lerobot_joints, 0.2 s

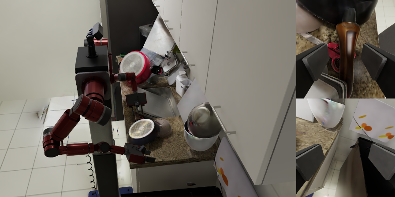R joints 52 -91 77 115 -49 -15 -154, 285 -432 282, 92 1 -40, 14 -95 29, 77. L joints -89 -90 156 -119 -10 86 21, 268 77 208, 5 -56 -83, -100 -3 -4, 54. Camera 109 -1553 1459, 12 82 -56, 99 -14 0
{"right_j1.pos": 51.7, "right_j2.pos": -90.7, "right_j3.pos": 77.4, "right_j4.pos": 115.0, "right_j5.pos": -49.5, "right_j6.pos": -14.7, "right_j7.pos": -154.0, "right_grip.pos": 99, "left_j1.pos": -89.2, "left_j2.pos": -90.2, "left_j3.pos": 155.5, "left_j4.pos": -118.7, "left_j5.pos": -10.0, "left_j6.pos": 85.7, "left_j7.pos": 21.1, "left_grip.pos": 70}

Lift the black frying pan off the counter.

{"right_j1.pos": 51.7, "right_j2.pos": -90.7, "right_j3.pos": 77.4, "right_j4.pos": 115.0, "right_j5.pos": -49.5, "right_j6.pos": -14.7, "right_j7.pos": -154.0, "right_grip.pos": 99, "left_j1.pos": -83.3, "left_j2.pos": -91.6, "left_j3.pos": 154.9, "left_j4.pos": -119.3, "left_j5.pos": -2.9, "left_j6.pos": 83.8, "left_j7.pos": 25.2, "left_grip.pos": 70}
